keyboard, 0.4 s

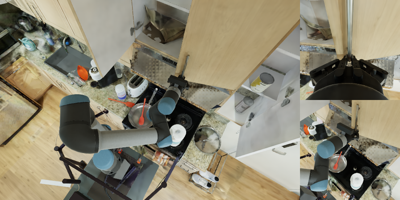R 187 810 568, 39 37 84, 91 0 -42, 12. Camera 1825, 0 89 46, 100 0 0

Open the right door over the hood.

> a1 r1 s24 q1 x11
